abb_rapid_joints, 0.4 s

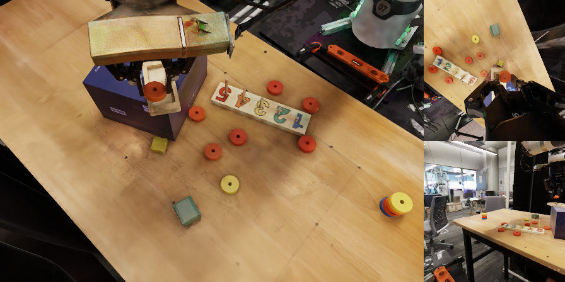R joints -5 25 -1 -87 1 117 112, 707 -70 178, 11 1 -99, 87 -48 9, 35. Camera 830 208 556, -30 -35 -89, -75 66 0
MoveAbsJ [-4.9,24.6,-1.1,-87.0,0.6,117.5,112.4], vmax, fine, tool0;
g_MoveTo 34.7;

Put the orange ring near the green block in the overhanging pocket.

MoveAbsJ [-6.5,22.0,-0.7,-92.0,2.7,120.7,109.5], vmax, fine, tool0;
g_MoveTo 0.0;
